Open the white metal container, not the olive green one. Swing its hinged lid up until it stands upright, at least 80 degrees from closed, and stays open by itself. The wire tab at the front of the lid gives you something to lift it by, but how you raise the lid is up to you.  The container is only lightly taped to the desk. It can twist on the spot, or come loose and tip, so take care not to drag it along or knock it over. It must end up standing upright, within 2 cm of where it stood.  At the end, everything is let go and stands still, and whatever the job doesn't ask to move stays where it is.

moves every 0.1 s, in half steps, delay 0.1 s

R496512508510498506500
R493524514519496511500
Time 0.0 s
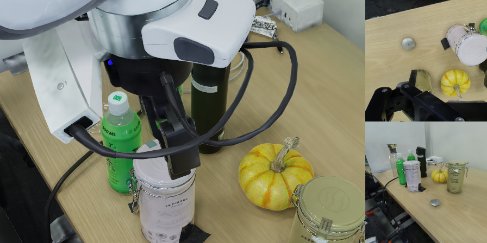C547 R496614348506599509464494593088e382554293

R489542527535492520500
R488556535545488526500
R486566543555486530500
R484572547562486533500
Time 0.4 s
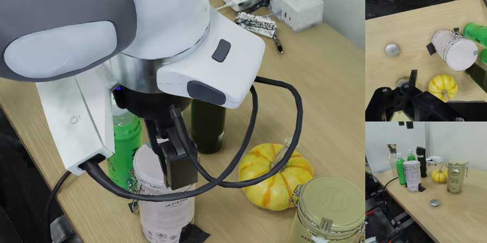C547 R494620351495597524463476590088e385554290

R484572551564486533500
R484572551564486533500
R488564547557488529500
R492560544551490528500
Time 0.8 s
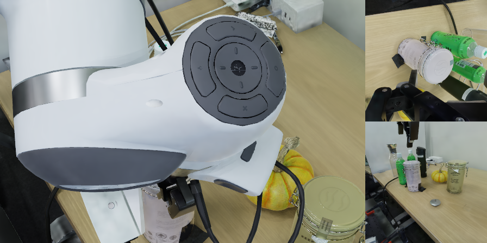C547 R490631358476582552465443574088e393552286

R496544534539492520500
R499534528529494515500
R503516518518496507500
R503504512510498504500
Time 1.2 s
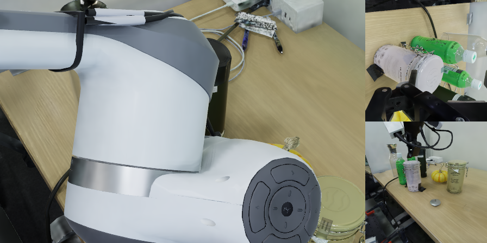C547 R489638362465567565470426560088e404549286

R504496506506498502500
R504490504
R504490504
R504490504
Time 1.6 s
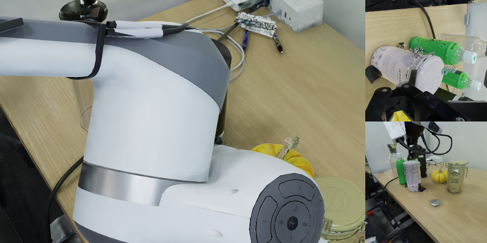C547 R489640363464565566470424558088e406549287

R504490502
R502492502
R500496500
hold
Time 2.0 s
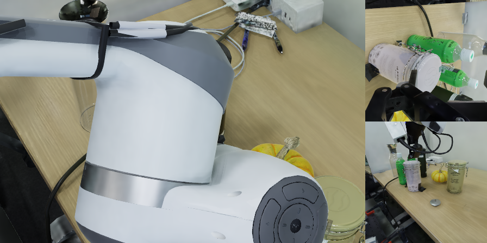C547 R489639363464564567470423557088e406549286

hold
hold
hold
hold
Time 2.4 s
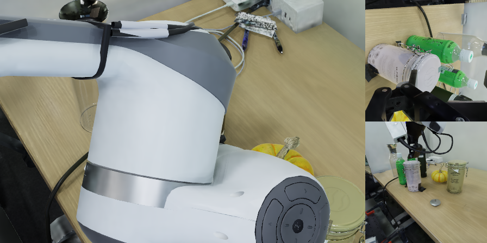C547 R489638363463564567470423557088e407549286

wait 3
R482520511510502504500
R465542520520502509500
R455554522525502513500
R449568532531502517500
R452570542535502518500
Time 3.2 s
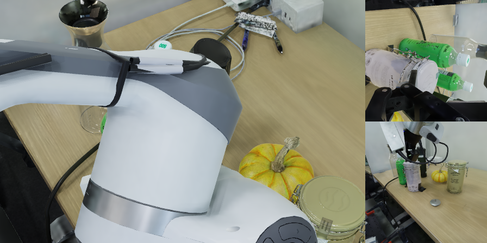C547 R485642366460555573474417549088e409548287

R456564552525502513500
R458558556512502507500
R466542552
R474528545
